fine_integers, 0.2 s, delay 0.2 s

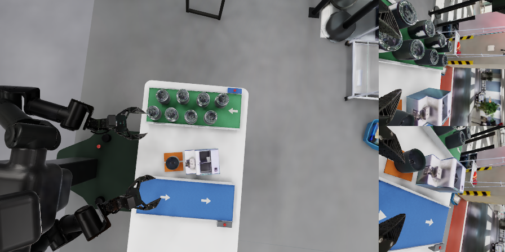R 419 33 159, 80 31 -52, 38 -93 2, 94. L 333 336 181, 90 17 -40, 19 -98 3, 94. Camera 542 259 1283, -2 8 -100, 99 11 -1
41948,3343,15904,-25431,-5107,-14401,9400,33339,33625,18064,-25507,-2740,-16683,9400

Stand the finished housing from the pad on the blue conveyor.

41874,7921,14988,-26255,-5875,-12470,9400,30569,35962,17276,-26251,-2786,-15149,9400
